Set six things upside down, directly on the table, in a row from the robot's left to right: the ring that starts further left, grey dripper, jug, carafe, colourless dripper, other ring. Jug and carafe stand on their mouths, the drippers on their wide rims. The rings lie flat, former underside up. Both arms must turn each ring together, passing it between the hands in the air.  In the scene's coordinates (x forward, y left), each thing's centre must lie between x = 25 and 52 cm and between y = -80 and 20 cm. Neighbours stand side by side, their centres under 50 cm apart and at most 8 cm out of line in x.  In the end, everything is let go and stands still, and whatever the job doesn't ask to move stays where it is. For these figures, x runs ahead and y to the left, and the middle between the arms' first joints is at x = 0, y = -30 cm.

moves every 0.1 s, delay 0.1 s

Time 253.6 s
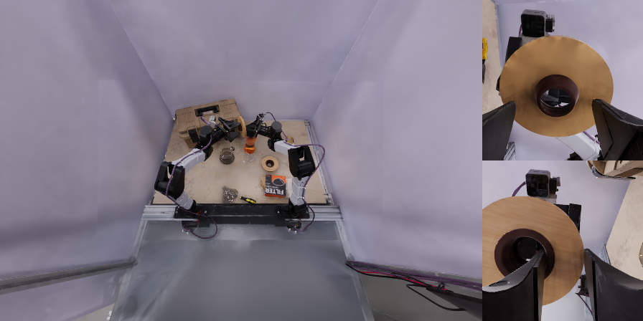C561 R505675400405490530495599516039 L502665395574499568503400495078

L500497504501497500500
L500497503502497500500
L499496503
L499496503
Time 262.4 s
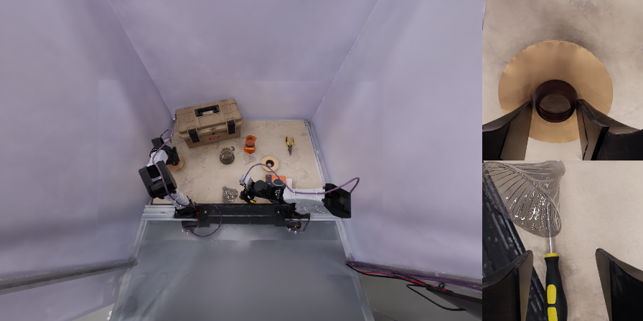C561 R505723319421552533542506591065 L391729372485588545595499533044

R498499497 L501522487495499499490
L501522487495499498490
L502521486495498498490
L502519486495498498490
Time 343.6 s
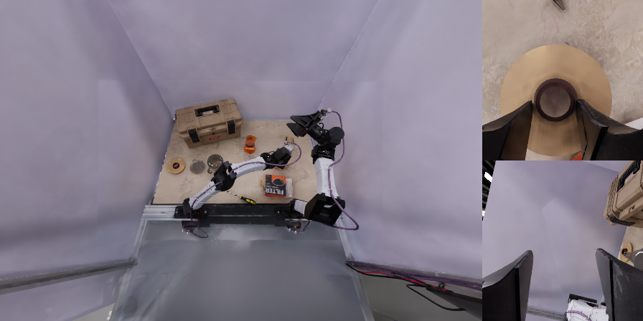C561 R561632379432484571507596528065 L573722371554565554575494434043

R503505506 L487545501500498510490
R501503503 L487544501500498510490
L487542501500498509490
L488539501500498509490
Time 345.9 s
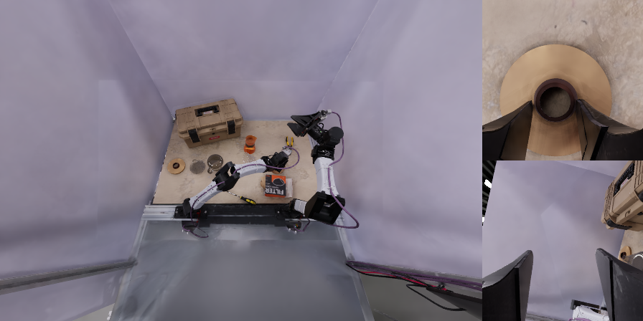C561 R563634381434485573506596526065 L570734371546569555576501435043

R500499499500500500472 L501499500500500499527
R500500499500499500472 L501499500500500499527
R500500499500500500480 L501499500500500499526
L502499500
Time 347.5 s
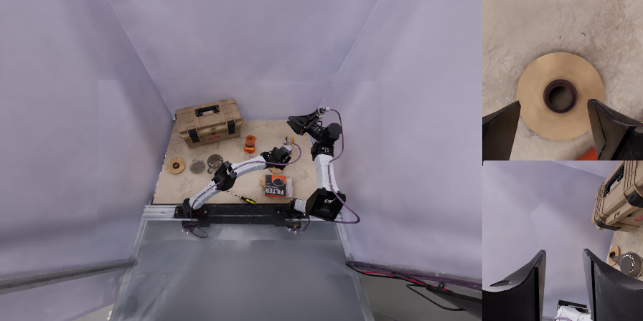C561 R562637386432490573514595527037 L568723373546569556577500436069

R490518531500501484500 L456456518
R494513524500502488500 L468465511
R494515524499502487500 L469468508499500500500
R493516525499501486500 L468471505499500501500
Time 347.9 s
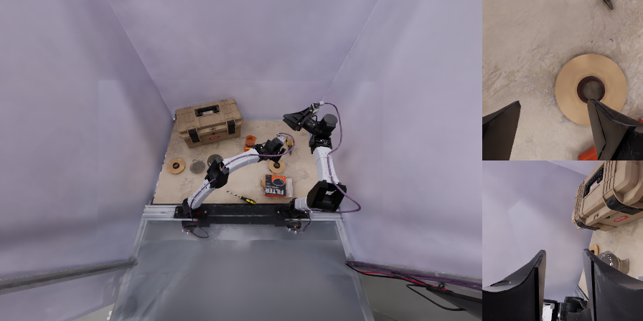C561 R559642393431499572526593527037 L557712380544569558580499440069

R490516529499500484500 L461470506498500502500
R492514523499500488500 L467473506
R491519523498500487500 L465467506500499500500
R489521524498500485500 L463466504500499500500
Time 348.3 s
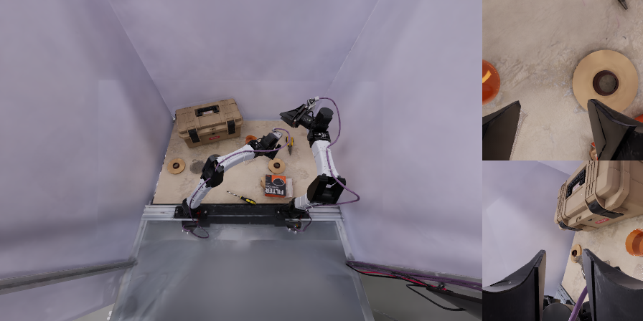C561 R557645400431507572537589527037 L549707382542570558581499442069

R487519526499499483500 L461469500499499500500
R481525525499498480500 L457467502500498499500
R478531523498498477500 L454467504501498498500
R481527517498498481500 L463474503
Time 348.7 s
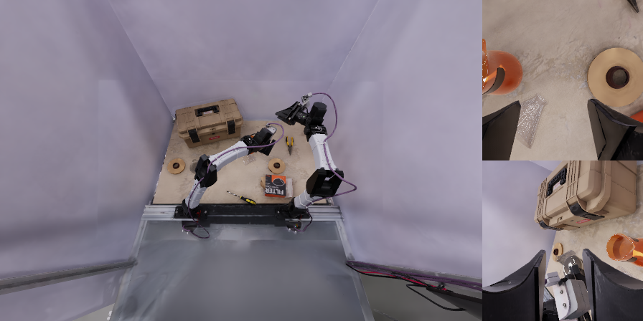C561 R553651407432517571550582528037 L539699384540570559583499445069

R476529512497498479500 L466476504502499498500
R474532507497498478500 L468478504502500497500
R476525505498498481500 L472484501
R473528503497496480500 L471479505503500496500
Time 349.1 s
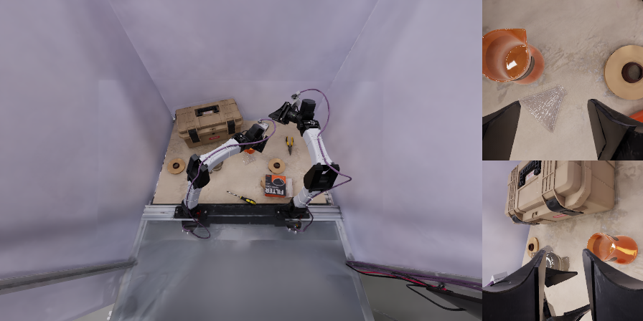C561 R545659410434531568563572528037 L529695386538569561585499448069

R474531503497497479500 L470474507505500495500
R479526503498497482500 L475478504505500496500
R475530500497496479500 L471475505505500495500
R476532499497495477500 L468473506506500494500
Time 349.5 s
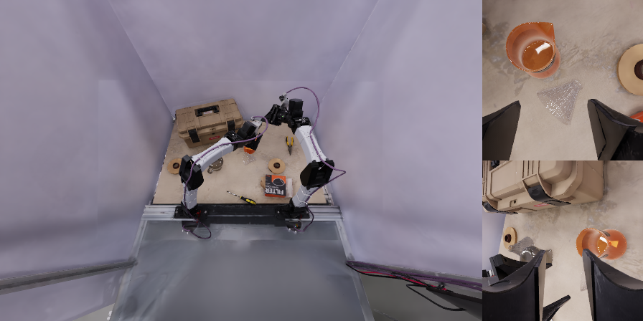C561 R536666410438544565574561530037 L520691388538568563587498450069

R474534500497494474500 L461473505506499494500
R471539497496493473500 L457470506506499493500
R474543495496493472500 L458468506507499493500
R478543494496493472500 L460470504507500493500
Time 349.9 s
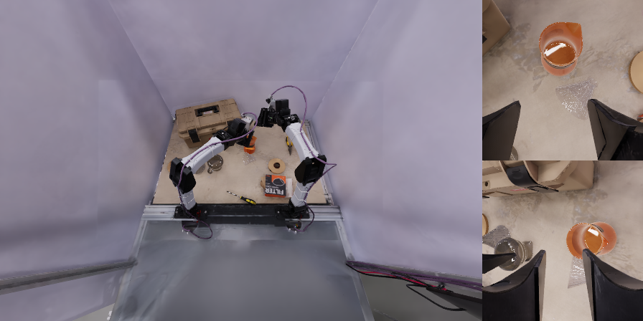C561 R527675410444558559583544535037 L508685390538564567589496454069

R481541494496492471500 L460474502507500494500
R482538494497492472500 L460476501507500494500
R483536494497492473500 L462477501507500494500
R487534492497493475500 L467479501507500494500
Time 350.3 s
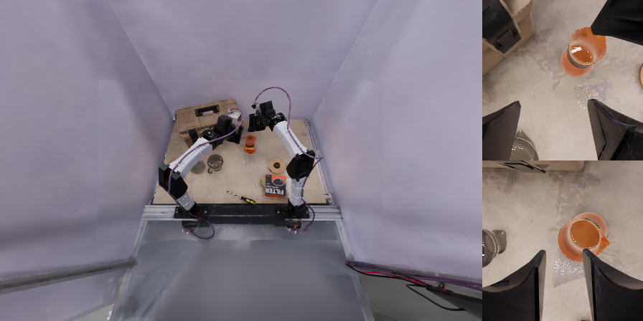C561 R519687408455572553588524542037 L494678391538559572590494457069

R490529493497494478500 L474481500506501495500
R494523493498496481500 L481485499505502496500
R496518494498497484500 L485488499504502497500
R497515494499497487500 L487491498504502497500
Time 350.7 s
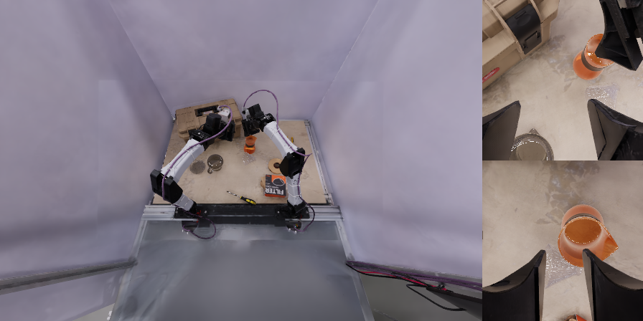C561 R514696407466581548588508548037 L485673392538554575591492460069

R496512496499497489500 L488492498504502498500
R498510496499498492500 L492493498504503498500
R497508497499498493500 L493492498504502498500
R496509496499498493500 L493492498504502498500
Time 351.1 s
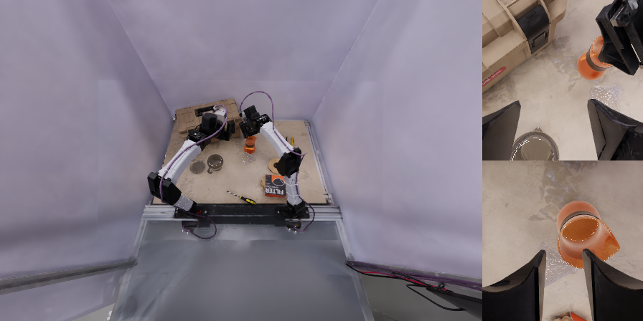C561 R513699406472584547587501550037 L482672392538553576592491461069

R494510496499498493500 L492493498503502498500
R494508496499498494500 L493493499503502498500
R495508496499499494500 L494493499503502498500
R497505497499499495500 L496494498503502499500
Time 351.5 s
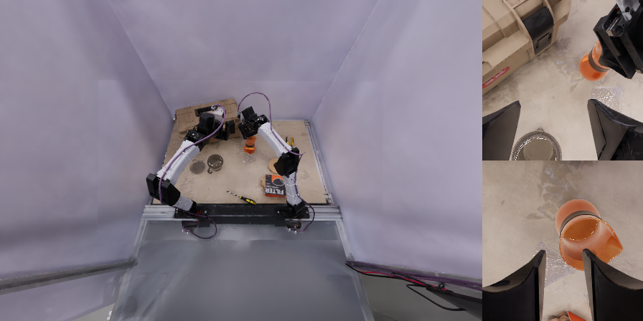C561 R512701405475585546586497551037 L480671392538552577592491461069

R498503498499499496500 L497495498503503499500
R497503498499499497500 L498495497503503499500
R497503497499499497500 L498495498503502499500
R498503497 L499495498503502499500
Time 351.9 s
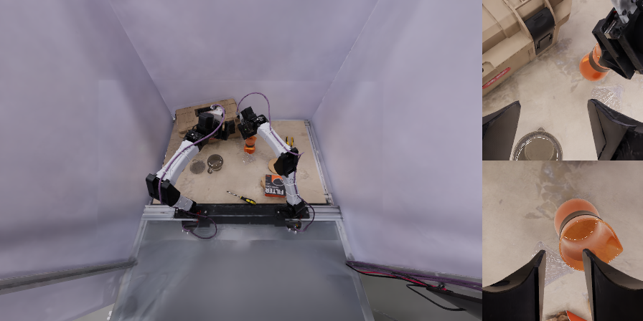C561 R512701405476585546586496552037 L479671392538551577592491461069

R497503497 L499496498503502499500
R497503498 L499496498502502499500
R498503498 L499496499
L500498501
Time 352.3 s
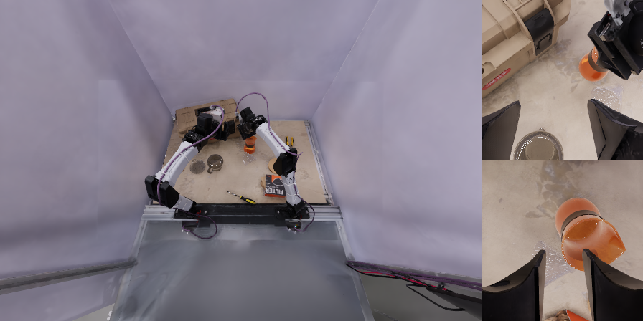C561 R511702405477586546585495552037 L479670392539550577591491460069

hold
hold
hold
hold
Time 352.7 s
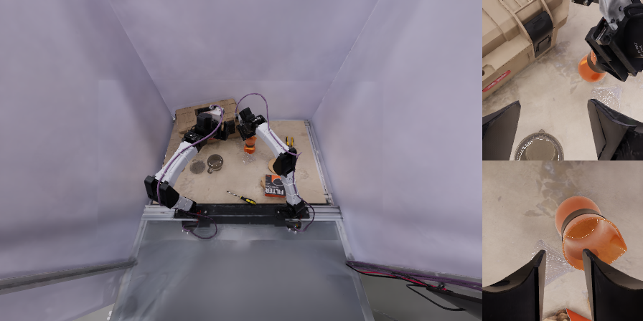C561 R511702405478586545585494552037 L479670392540549577591491459069

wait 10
R499507505501502501500
R498514508501503501500
R498515508501503501500
R499520506500503500500
R500521505500503500500
R500522504
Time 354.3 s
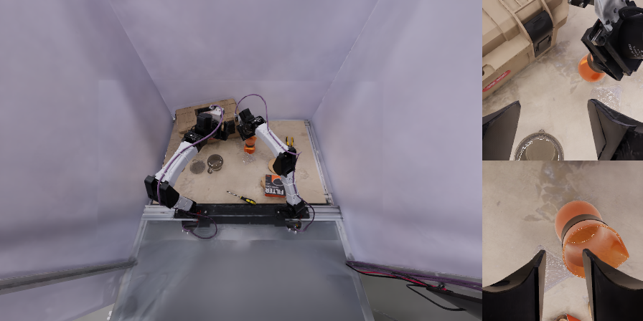C561 R511705406478586546585494552037 L479670392540549577591491459069

R501518503
R500512503501503502500
R500509503501502502500
R500508502501502502500
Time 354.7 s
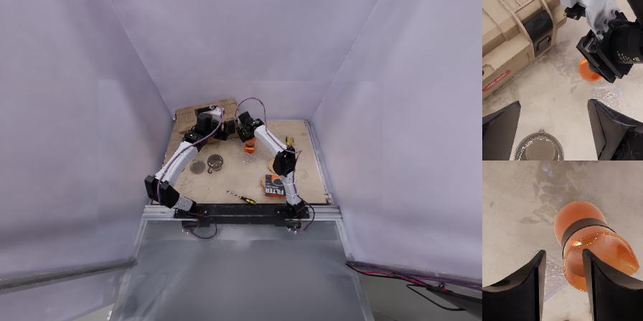C561 R511711406479587545585493552037 L479670392540549577591491459069

R499503502502502502500
R499502501502502502500
R500500500
R501498500
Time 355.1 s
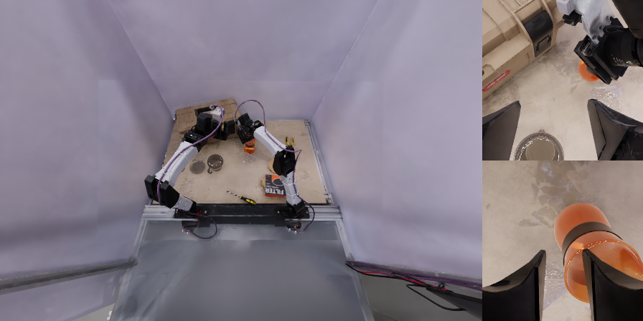C561 R511715406480587544585493552037 L479670392540549577591491459069

R501495501501502502500
R501492501502502502500
R500490501502502502500
R500490501502502502500
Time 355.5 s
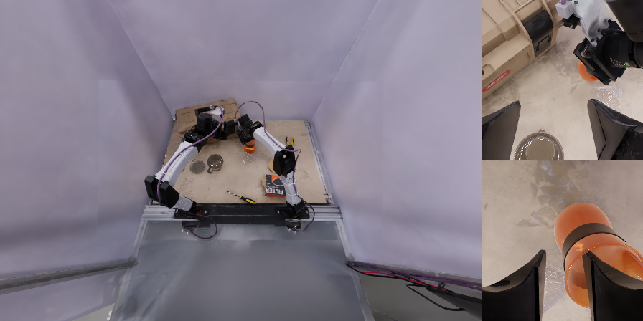C561 R511716406480588544585493552037 L479670392540549577591491459069

R500490501502502502500
R501491501502502502500
R500491501502501502500
R500492501
R500496500
R500502499
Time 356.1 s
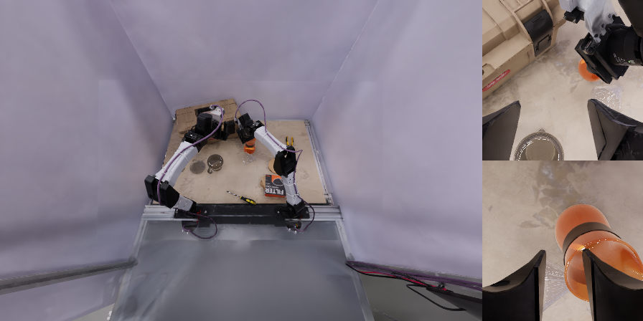C561 R511713406478586546586494551037 L479670392540549577591491459069

R501506498
R501506498
R501504499
hold
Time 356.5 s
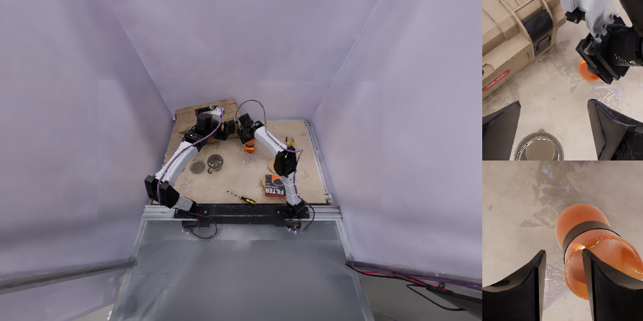C561 R511713406479586546586494551037 L479670392540549577591491459069

hold
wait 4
R500501500500500500462
R500501500500500500462
R500501500500500500475
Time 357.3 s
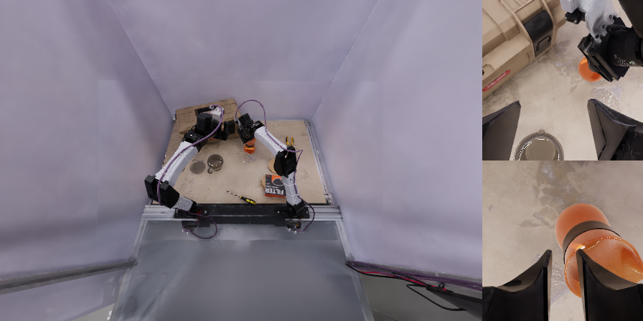C561 R511713406478586547586494551016 L479670392540549577591491459069

R500503498499499499494
R500502499499499499494
R500501499499499500494
hold
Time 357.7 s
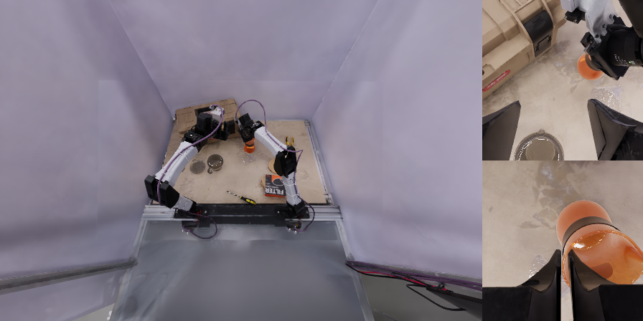C561 R511713406479586546586494550006 L479670392540549577591491459069

hold
hold
hold
R499495500 L500500500500500500518
R500488500 L500500500500500500518
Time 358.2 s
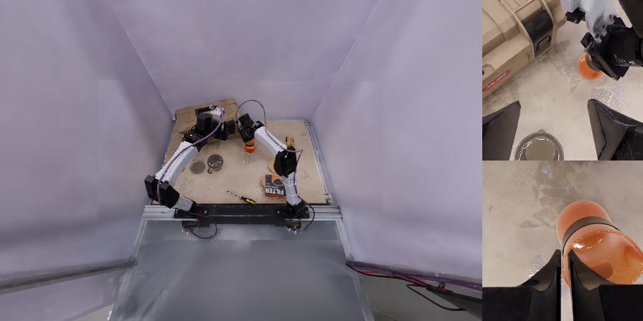C561 R511713406479586546586494550006 L479670392540549577591491459071

R506475503501502501494 L502499499498498498514
R512464508502504503494 L505499498497497495500
R514467508502504503494 L505499498496497495500
R521465509503507507494 L508501497494495492500
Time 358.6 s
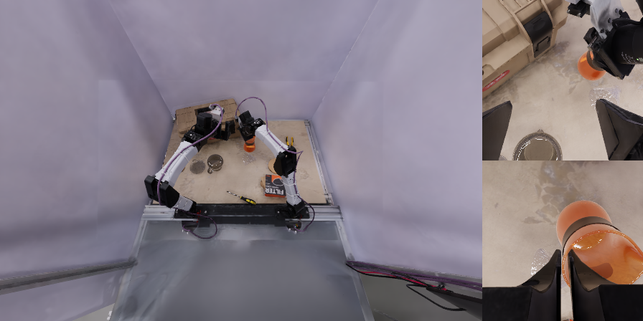C561 R511707406477586546586495550006 L479669392540549577591489460086

R525465507503509510494 L511501496492493490500
R526461504504511512494 L512501495491493488500
R525448500506512516494 L513501494490492488500
R523438497508513519494 L514501493489491487500
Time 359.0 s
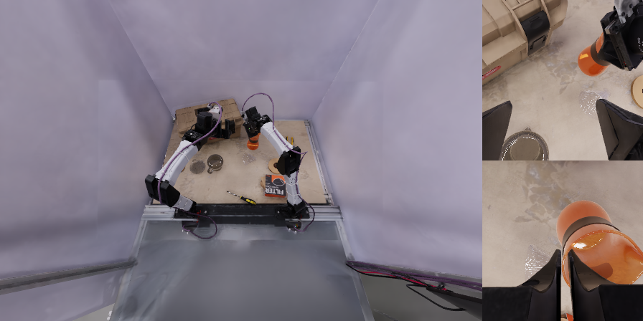C561 R519702408477585547590500544006 L480669392540550577592479466086

R516441497509512519494 L514502493490492489500
R511441496510512522494 L514502493489491488500
R506444495510513525494 L514502494488491487500
R500447492509513528494 L515501494488490486500
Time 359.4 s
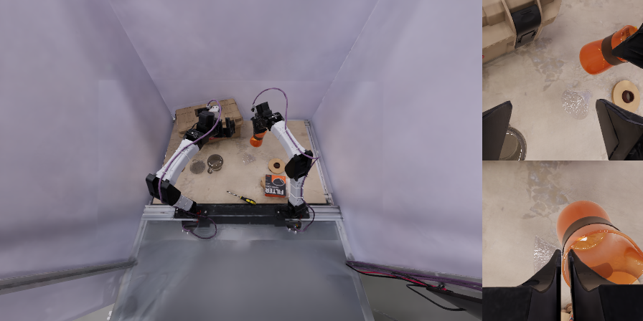C561 R526689405471579554594511534006 L484668390540552575591466475086

R495445492509513530494 L515501493487490486500
R487448494509512532494 L516502492487489486500
R482454495509511533494 L516501493487489485500
R479464496507511534494 L517501493487488485500
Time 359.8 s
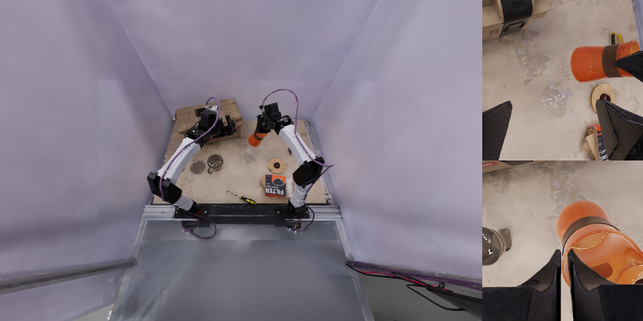C561 R526679400462571560592531523006 L487667389541554573587452487086

R478469498506511534494 L517501493486488485500
R478469500506511535494 L517500493486488485500
R479466502506511535494 L517500493486488485500
R480462502507511536494 L517501493486488485500
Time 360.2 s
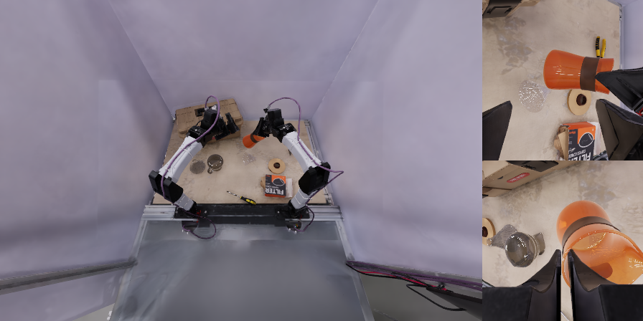C561 R523678396453562563584552512006 L492666388541557571580440502086

R482459502507511536494 L517500493486487485500
R484458502507511536494 L517500493486487485500
R486457502507510536494 L516499493486487485500
R488457503508510536494 L515498491486487485500
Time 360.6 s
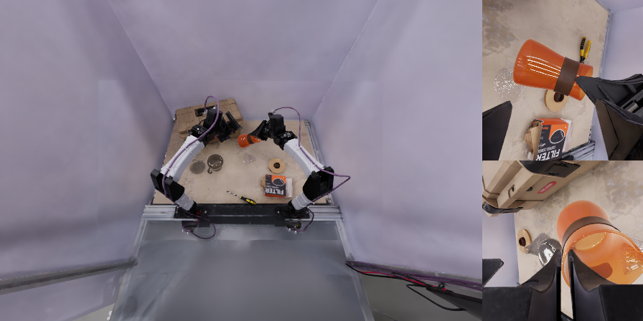C561 R520677394447551568569572500006 L496664387542559569569430518086

R491457503508509536494 L514498490485487485500
R494457503508509537494 L513498490485487486500
R496455503508508537494 L512498490485487486500
R499453503509508537494 L512499491486487486500
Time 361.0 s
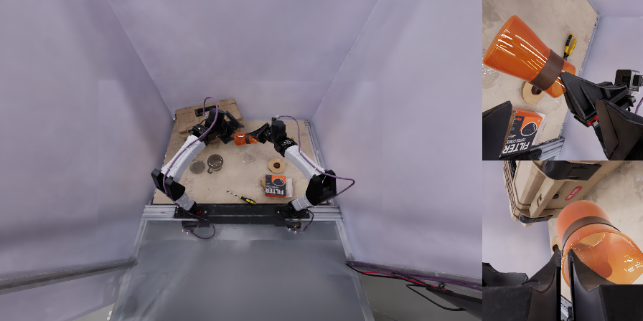C561 R518676393443538573549587492006 L500662385543560567555424533086

R501452502509508537494 L512500492485487486500
R503451500509507535494 L511501494487488487500
R504451497509506533494 L511500497488489488500
R504453498510504526494 L508502498491492492500
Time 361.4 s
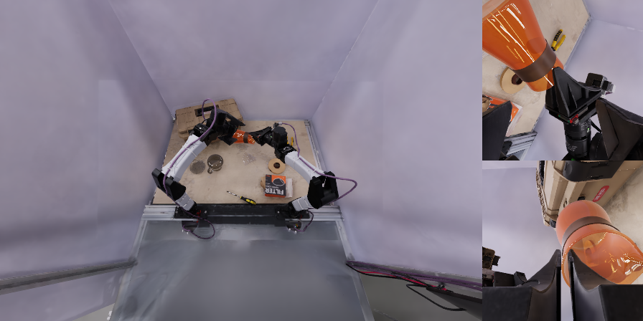C561 R518674392441525577524596487006 L503660384544562565540422548086

R504455498510504522494 L508503498492494494500
R503458498510504519494 L508503498493496496500
R504463498509503516494 L507503497495497497500
R503466498509502514494 L507504497496498498500
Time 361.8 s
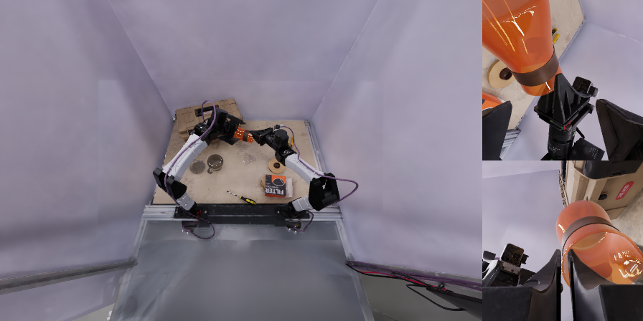C561 R518671392441516579510599487006 L504660385544563564531422555086

R503467499509502512494 L505505496496499499500
R502469498509502510494 L505505496497499499500
R502471498509502508494 L504505496
R502473498509501508494 L504505496
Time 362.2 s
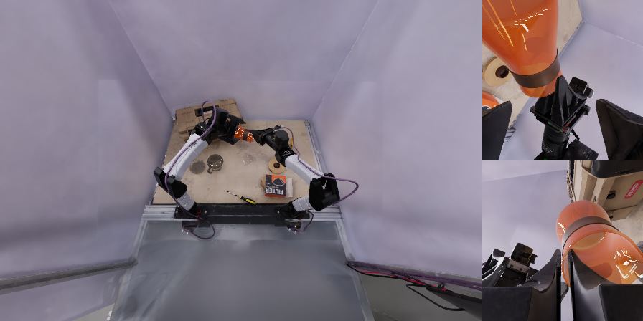C561 R519669392441513580505599487006 L504659385544563564529423557086

R503474499508501507494 L504505496
R502478499507501505494 L502505497
R500485500505500503494 L500505499
R500491500504500502494 L499505500
